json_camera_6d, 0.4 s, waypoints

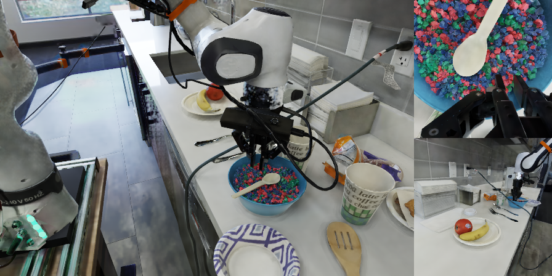R 125 63 666, 3 84 55, -90 -21 38, 18. Camera 485, -4 -84 -55
{"arm": {"position": [0.125, 0.063, 0.666], "rotation": [-0.428, 0.508, -0.747, -0.903, -0.209, 0.375], "gripper": 0.018}}

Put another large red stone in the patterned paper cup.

{"arm": {"position": [0.124, 0.064, 0.665], "rotation": [-0.424, 0.509, -0.749, -0.905, -0.204, 0.373], "gripper": 0.016}}
